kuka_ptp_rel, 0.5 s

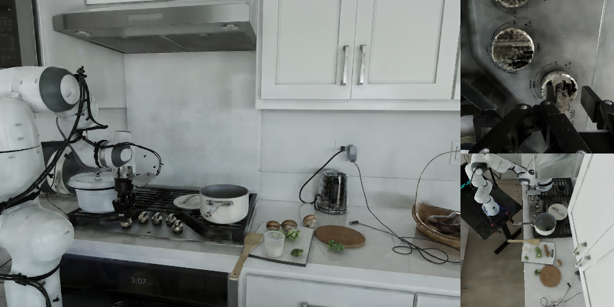R joints 28 -3 22 -138 2 133 -90, 308 365 49, -1 -1 -100, -69 -72 2, 33. Camera 37 -803 498, 55 82 -16, 83 -55 1

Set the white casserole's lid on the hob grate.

PTP_REL {A1 -0.20, A2 -0.24, A3 0.17, A4 0.06, A5 0.13, A6 -0.20, A7 -0.13}
GRIP(32.4)
